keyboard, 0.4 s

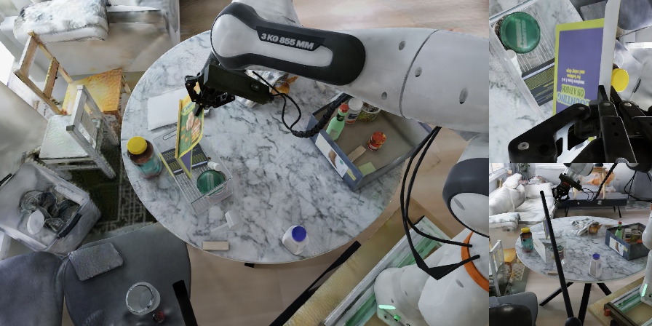R -114 629 465, -48 85 -22, -86 -51 -6, 3. Camera 971, 0 89 45, 100 0 0

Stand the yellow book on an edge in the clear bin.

> f48 x2
